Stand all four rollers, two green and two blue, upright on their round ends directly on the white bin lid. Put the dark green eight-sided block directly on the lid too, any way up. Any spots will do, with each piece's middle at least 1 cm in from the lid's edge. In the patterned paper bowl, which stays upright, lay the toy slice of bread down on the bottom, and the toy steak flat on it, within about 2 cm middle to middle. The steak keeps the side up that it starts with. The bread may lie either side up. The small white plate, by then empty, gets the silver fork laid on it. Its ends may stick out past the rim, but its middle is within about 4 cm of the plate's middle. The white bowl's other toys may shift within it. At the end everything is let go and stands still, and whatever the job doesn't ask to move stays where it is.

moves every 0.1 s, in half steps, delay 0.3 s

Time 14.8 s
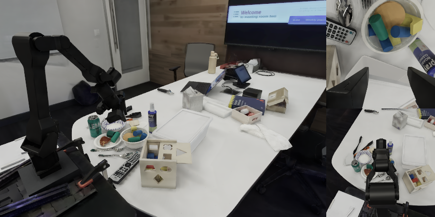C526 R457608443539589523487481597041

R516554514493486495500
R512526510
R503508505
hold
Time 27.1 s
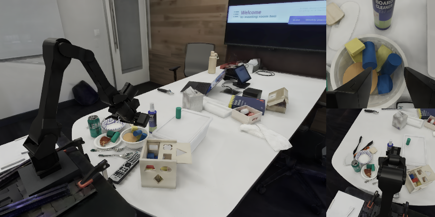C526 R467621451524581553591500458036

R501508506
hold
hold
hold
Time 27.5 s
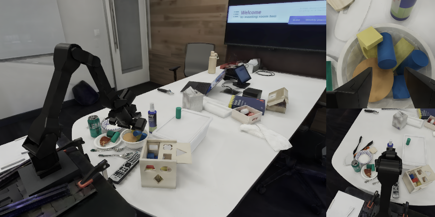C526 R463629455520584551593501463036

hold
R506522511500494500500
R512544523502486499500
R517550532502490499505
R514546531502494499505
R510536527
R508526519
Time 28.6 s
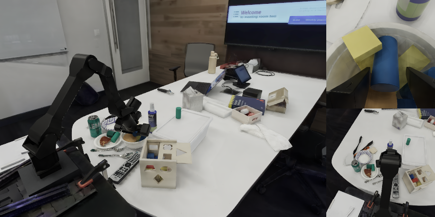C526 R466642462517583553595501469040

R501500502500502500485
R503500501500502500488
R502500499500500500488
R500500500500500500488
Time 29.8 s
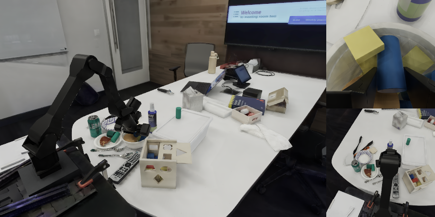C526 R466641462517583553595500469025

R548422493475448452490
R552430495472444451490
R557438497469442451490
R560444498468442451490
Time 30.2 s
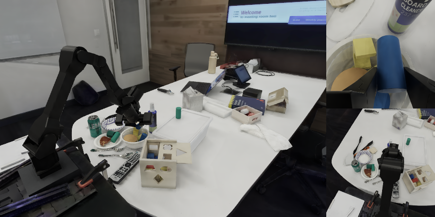C526 R471626459521584550598483488025

R566454497464442453490
R570458495463442456490
R576468494462444457490
R580474497460444458490
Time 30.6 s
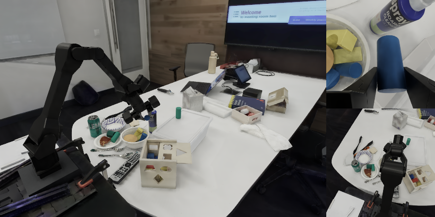C526 R483615459529586542583456533025

R582476497457442462490
R584474496454442463490
R583476495453442466490
R581478496452442469490
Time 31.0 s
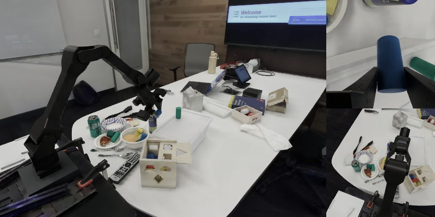C526 R496610458537586535552450569025

R581480496451442472490
R582482497449440472490
R568508496458452479490
R554530499467464485490
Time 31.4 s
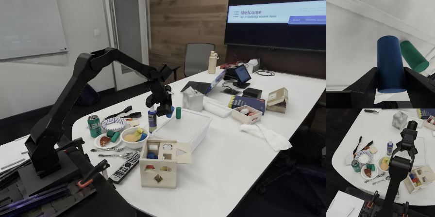C526 R514605458544587523502473596025

R527550499483482493490
R508550503496494497490
R501530502
R501510502
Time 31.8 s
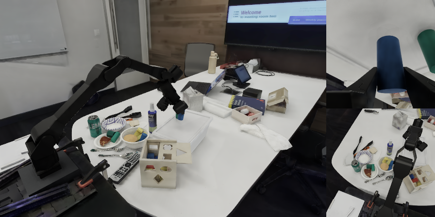C526 R527608457548586516470500595025

hold
hold
hold
R499500503507500487490
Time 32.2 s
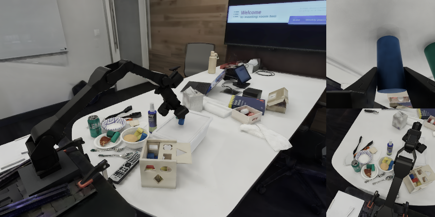C526 R527614457549586516468501595025

R497504499514500475490
R497504499509500479528
R499500498503500494528
R500498500500500500521
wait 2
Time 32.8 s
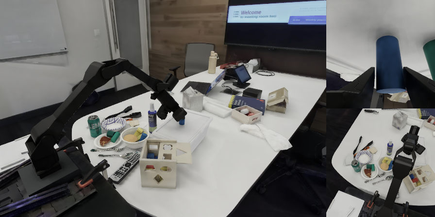C526 R527614457558578521468498595041

hold
hold
hold
hold
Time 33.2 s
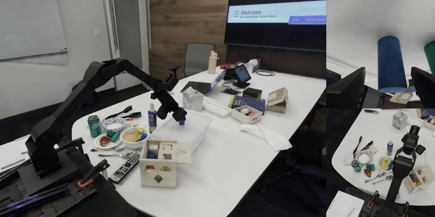C526 R527614457558579521468498595052

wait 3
R494474497
R486448494
R452452496498504510500
R421474496496508518500
R394512501492512524495
R384538502490512528495
R380548504487512527500
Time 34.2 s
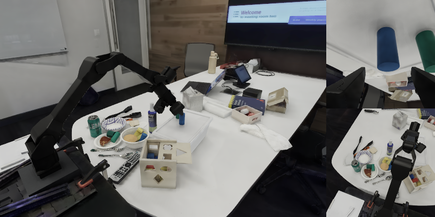C526 R521606456556581519470498595052

R382548503486512525500
R383546505484512522494
R382546503483512520494
R391550503482510516495
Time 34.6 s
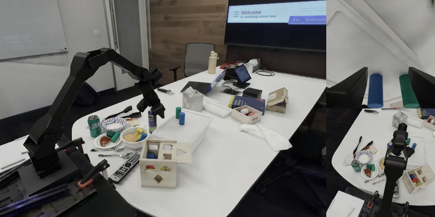C526 R498612456542591508478501598046

R402552502481508512500
R447550498488504507500
R483546498495502503500
R503528496
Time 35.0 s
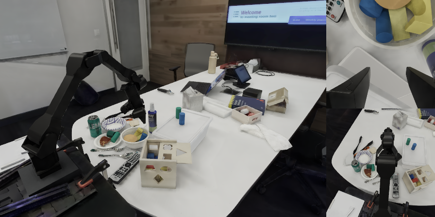C526 R476621457531595494485511598038

R502510499
hold
hold
hold
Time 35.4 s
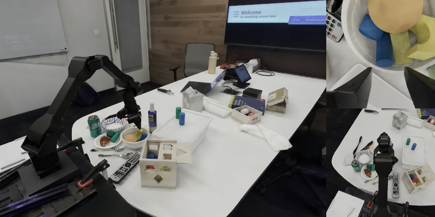C526 R471628456529595489486515598036

R511526499500504500500
R521550493499508503500
R523562492497506504500
R520560492
R513546495
R510534497
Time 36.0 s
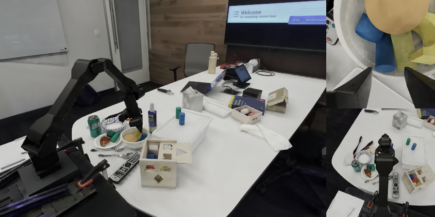C526 R474634455527595488489515598037

R504516500
R501506502
R499502498500500500475
R499502498500500500475
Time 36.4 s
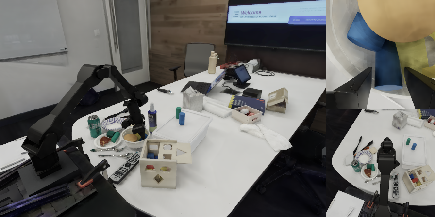C526 R476642454527596488490515598037

R498502496500500500486
R499502498500500500488
R499502498500500500488
R500502500500500500488
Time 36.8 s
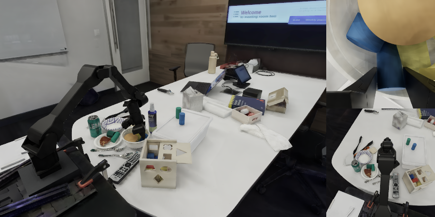C526 R476642454527596488490515598025

hold
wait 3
R498472492
R496444484
R509410486507494496490
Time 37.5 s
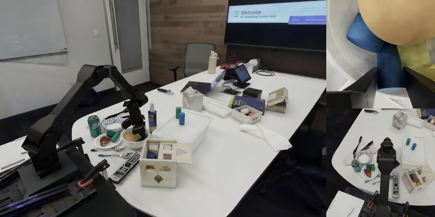C526 R476642454527596488490515598025

R522390491513486491490
R538378498518478484490
R547374503521474480490
R572388507520476474490
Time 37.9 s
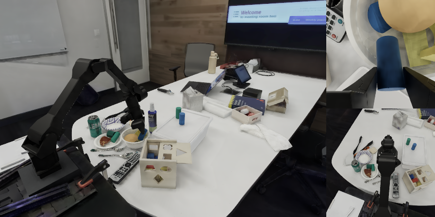C526 R477630452528595491488513598025

R591404511519480472490
R614432515519484467490
R625454513516486467490
R596504510508490473490
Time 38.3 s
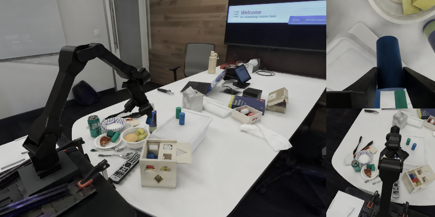C526 R489608453541591510472502596025

R565544507504494482490
R526560507503498492490
R509552504
R501526502
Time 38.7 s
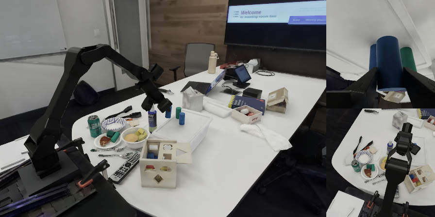C526 R510604456556580522464500593025

R499506503
R498496501
hold
R500498500500500500528
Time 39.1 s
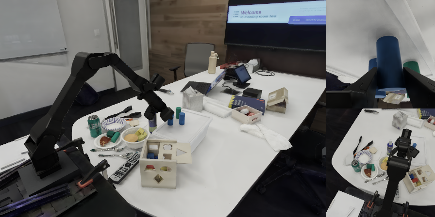C526 R512613456558578523464500593025

R501496502500500500528
R501496502500500500521
hold
hold
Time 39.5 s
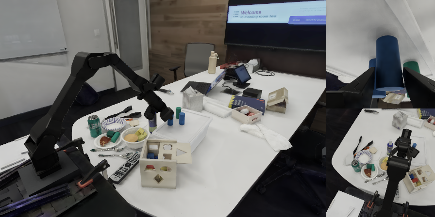C526 R512613456558578523464500593041

hold
hold
R492470497
R485442492
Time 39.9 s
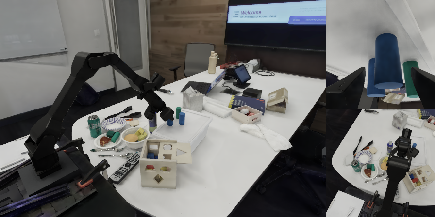C526 R512613456558578523464500593052

R445456499509504518500
R408488510517508536500
R380526520518514552500
R373544524516518557500
R373552524511522560500
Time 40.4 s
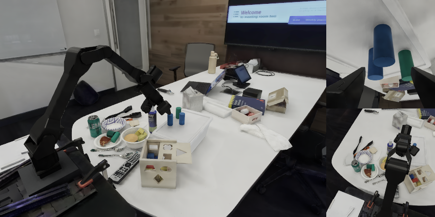C526 R505605456553581524466494594052

R373552524508524562500
R373550524502528560500
R371552525498530560500
R371550525490530557500
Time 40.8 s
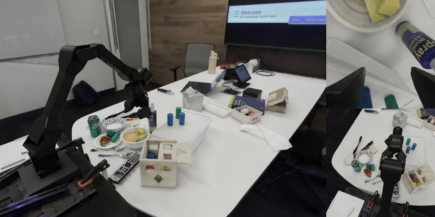C526 R480613460523594527486476596052

R373550524485530558500
R382550521481530553500
R389554520478528548500
R425548517485518528500
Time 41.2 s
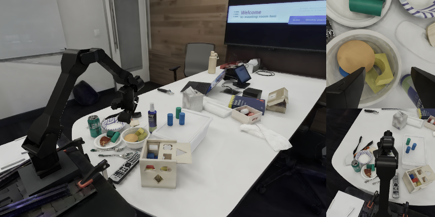C526 R455622465490597522517480597052

R457546513493508513500
R485526506
R496510502
hold
